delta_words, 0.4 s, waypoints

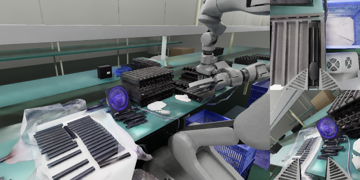R 286 289 789, -97 25 0, 17 65 74, 54. L 464 390 1056, 8 98 15, 60 8 -79, 19. Camera 490, 0 36 93, 100 0 0

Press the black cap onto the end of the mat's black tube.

R left 1 tipaway 0 open 1 L right 2 down 18 near 2 tipnear 1 close 6
